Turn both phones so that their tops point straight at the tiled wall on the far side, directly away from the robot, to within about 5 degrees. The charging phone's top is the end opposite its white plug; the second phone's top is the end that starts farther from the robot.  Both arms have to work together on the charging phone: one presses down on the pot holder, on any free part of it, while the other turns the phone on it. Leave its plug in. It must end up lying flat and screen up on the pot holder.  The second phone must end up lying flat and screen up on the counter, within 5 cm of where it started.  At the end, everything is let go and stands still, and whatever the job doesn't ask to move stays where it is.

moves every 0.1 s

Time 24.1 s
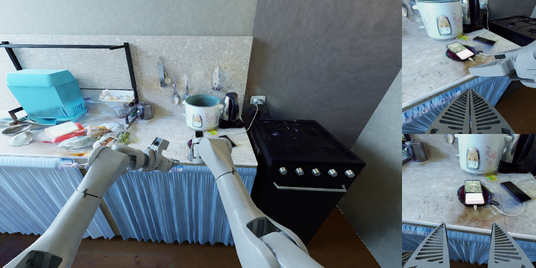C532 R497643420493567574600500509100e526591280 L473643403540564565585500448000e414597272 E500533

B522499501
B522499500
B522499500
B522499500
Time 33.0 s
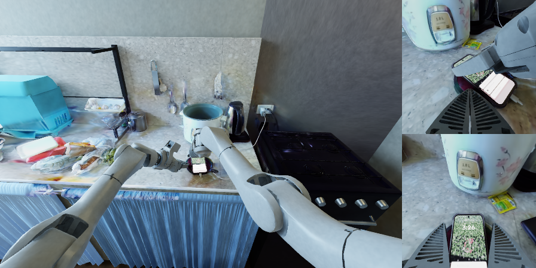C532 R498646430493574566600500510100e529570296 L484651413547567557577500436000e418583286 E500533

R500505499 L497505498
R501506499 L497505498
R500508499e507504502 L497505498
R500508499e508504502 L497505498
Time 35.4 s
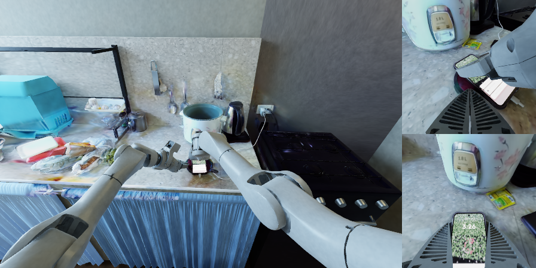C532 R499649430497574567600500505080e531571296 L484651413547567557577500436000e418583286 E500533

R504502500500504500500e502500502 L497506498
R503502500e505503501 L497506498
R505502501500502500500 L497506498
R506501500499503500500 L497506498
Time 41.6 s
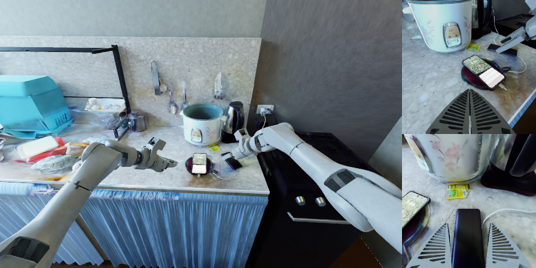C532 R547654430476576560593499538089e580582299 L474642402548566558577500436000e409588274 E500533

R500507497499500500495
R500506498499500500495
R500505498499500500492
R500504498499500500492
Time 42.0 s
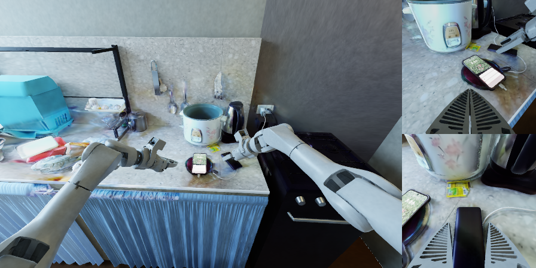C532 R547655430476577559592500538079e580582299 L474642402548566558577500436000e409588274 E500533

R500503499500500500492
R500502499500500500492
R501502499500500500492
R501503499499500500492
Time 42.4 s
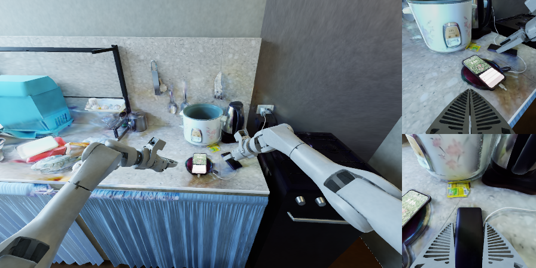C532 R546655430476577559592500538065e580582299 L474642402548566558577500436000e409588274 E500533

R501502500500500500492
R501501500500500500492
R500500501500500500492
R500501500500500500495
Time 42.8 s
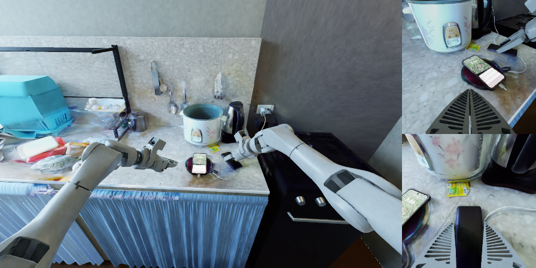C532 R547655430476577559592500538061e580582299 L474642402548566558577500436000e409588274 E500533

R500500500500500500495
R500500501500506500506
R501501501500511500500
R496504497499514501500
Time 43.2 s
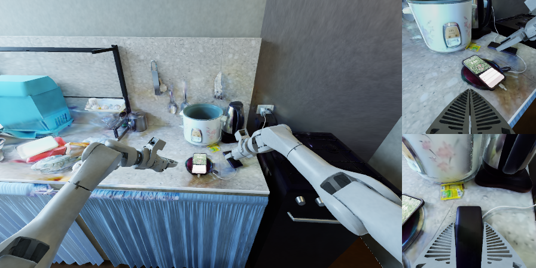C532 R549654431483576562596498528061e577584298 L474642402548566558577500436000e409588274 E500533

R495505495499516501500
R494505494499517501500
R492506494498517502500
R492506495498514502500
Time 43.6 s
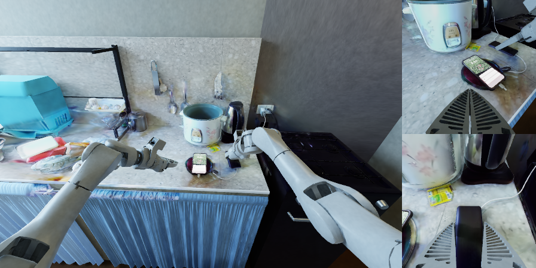C532 R550654431499576564600499504061e566587297 L474642402548566558577500436000e409588274 E500533

R492505496499512501500
R494503498500507501500
R494503498
R499502499
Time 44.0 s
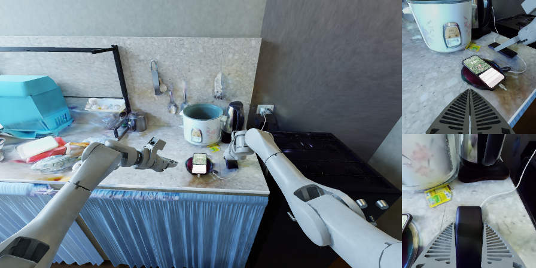C532 R548655430503577564600499496061e560587296 L474642402548566558577500436000e409588274 E500533

hold
hold
R500501500499500501527
R499501500499500501527
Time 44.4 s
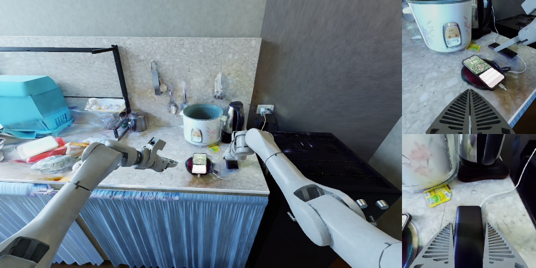C532 R549656430503577564600499495077e560587296 L474642402548566558577500436000e409588274 E500533

R499501500500500500518
hold
hold
hold
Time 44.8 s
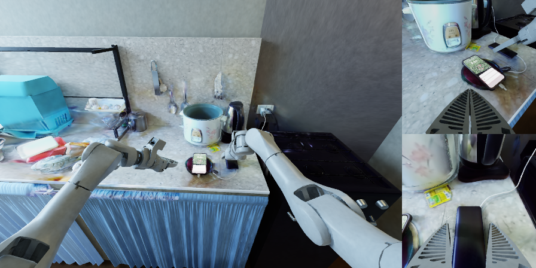C532 R548655430503577564600500495087e560588296 L474642402548566558577500436000e409588274 E500533

hold
R500488495503500500500
R500475490505500500500
R501472478507500500500
R501473470508499499500
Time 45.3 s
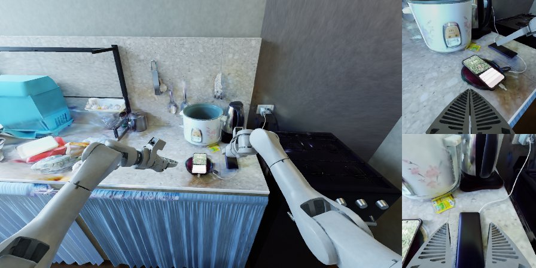C532 R545639425504570571600500495087e559589288 L471638401548566558577500436000e406583274 E500533

R501485472505499499500
R501494478503500500500
R501500488
R501504494
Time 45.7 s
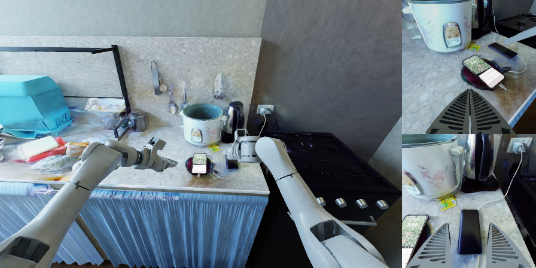C532 R545635418503567574600500495087e560595280 L471638401548566558577500436000e406583274 E500533

R502503498
R502501499
R502502499
R501502499
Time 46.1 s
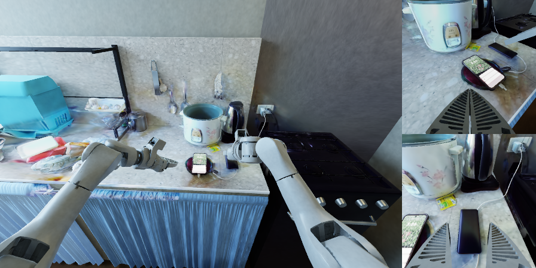C532 R545635418503567574600500495087e561595280 L471638401548566558577500436000e406583274 E500533

hold
hold
hold
hold
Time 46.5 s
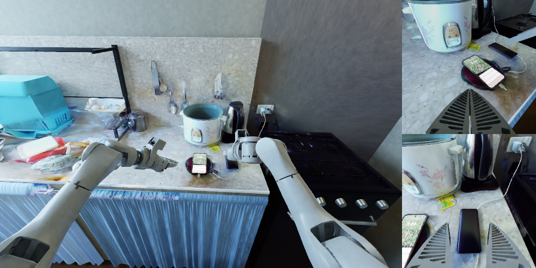C532 R545635418504567574600500495087e561595280 L471638401548566558577500436000e406583274 E500533

hold
hold
hold
hold
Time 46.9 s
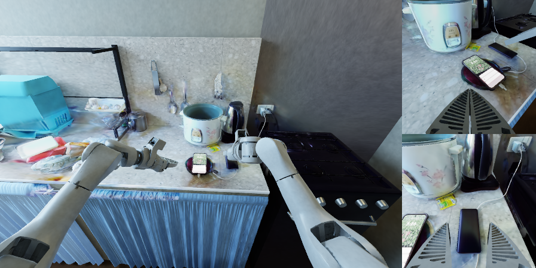C532 R545635418504567574600500495087e561595280 L471638401548566558577500436000e406583274 E500533

hold
hold
hold
hold
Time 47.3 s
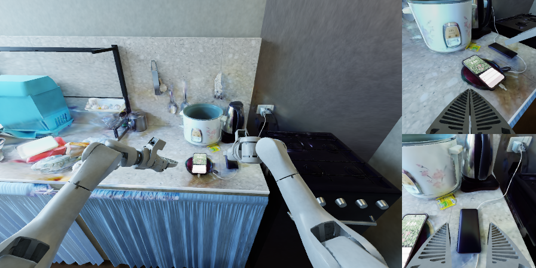C532 R545635418504567574600500495087e561595280 L471638401548566558577500436000e406583274 E500533

done
